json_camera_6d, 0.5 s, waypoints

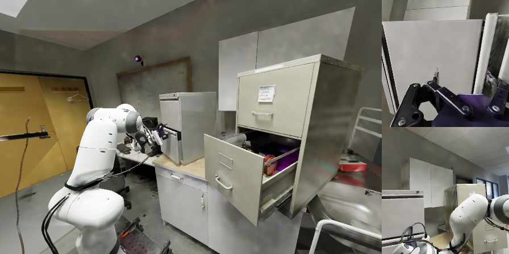R -198 8 1123, 74 -48 47, 30 86 40, 83. Camera 639, -5 -97 -24
{"arm": {"position": [-0.198, 0.008, 1.123], "rotation": [0.596, 0.158, -0.787, 0.302, 0.864, 0.403], "gripper": 0.083}}

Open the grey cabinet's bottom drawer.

{"arm": {"position": [-0.276, -0.011, 1.055], "rotation": [0.603, 0.160, -0.781, 0.332, 0.840, 0.429], "gripper": 0.083}}
